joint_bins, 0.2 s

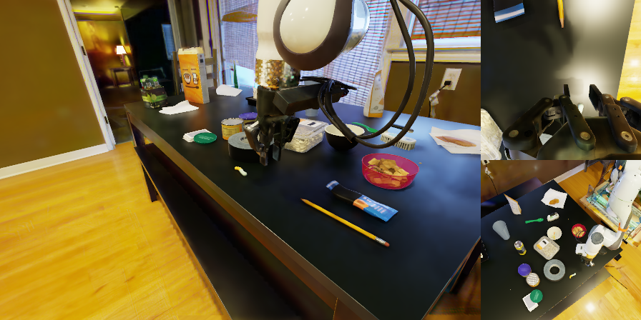R joints 26 25 -8 -133 3 163 24, 517 162 83, 10 0 -100, 12 99 1, 34. Camera 170 510 324, 72 -54 -45, -62 -78 -6

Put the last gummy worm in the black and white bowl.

124 139 129 151 131 111 126 100
